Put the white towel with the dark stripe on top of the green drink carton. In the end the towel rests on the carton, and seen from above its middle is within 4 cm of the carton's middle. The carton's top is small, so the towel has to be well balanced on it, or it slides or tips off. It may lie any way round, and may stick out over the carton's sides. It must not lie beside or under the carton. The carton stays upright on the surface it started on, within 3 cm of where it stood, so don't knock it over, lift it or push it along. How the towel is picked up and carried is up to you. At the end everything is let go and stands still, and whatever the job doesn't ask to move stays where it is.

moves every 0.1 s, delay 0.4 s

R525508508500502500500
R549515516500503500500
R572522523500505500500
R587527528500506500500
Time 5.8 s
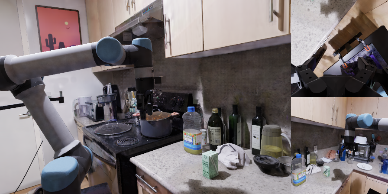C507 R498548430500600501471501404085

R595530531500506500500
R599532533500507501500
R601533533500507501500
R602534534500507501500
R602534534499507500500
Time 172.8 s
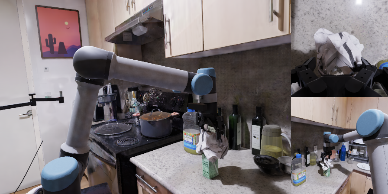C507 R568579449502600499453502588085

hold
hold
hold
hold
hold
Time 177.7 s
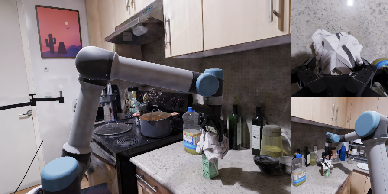C507 R568580447496600508453491588085

hold
hold
hold
hold
hold
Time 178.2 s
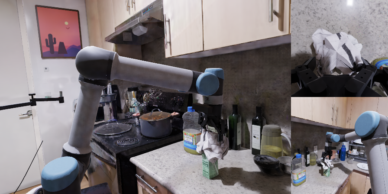C507 R568580447496600509453490588085

R500501501
R499501502
R499501503
R499501503
R498501503
R498501503
R498501504
R498501503
R498501503
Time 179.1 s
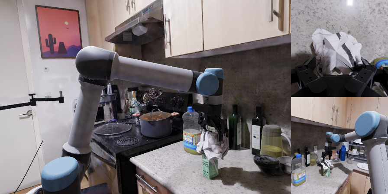C507 R568580448496600509453491588085

R498501502
R498501501
hold
hold
hold
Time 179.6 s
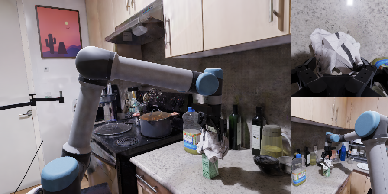C507 R568580449496600509453491588085

hold
hold
hold
hold
hold
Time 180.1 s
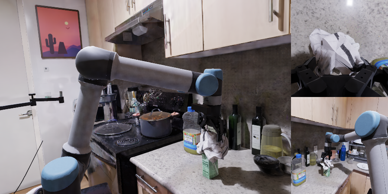C507 R568580449496600509453491588085

hold
hold
hold
hold
hold
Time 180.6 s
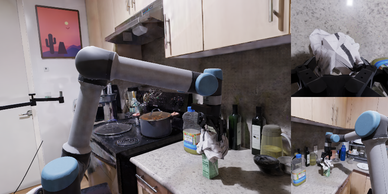C507 R568580449496600509453491588085

hold
R501499499
R502499498
R502499497
R502500498
R502500497
R502500497
R502501496
R502501497
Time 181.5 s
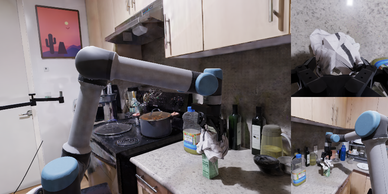C507 R568580449496600509453491588085

R502501496
R502500496
R502500496
R502500497
R502500497
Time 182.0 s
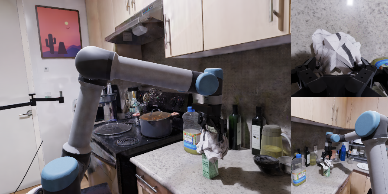C507 R568580448496600509453491588085

R502500496
R502500496
R502500496
R502500496
R502500496
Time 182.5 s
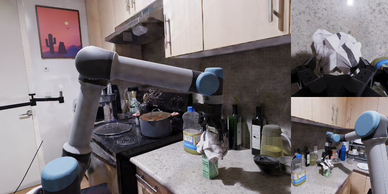C507 R569579447497600509453491588085

R502500496
R502500497
R502501497
R501501498
R501501498
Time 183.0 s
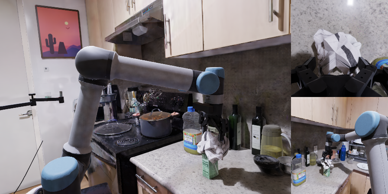C507 R569579446497600509453491588085

R501502499
R501502499
hold
hold
hold
